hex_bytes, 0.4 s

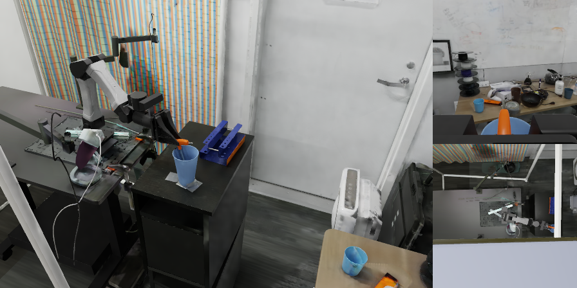R -120 710 1004, 81 -5 -58, -58 0 -81, 16. Camera 872, 1 58 81, 100 -2 0

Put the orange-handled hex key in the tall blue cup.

7FD7FF8038017F77FE72F
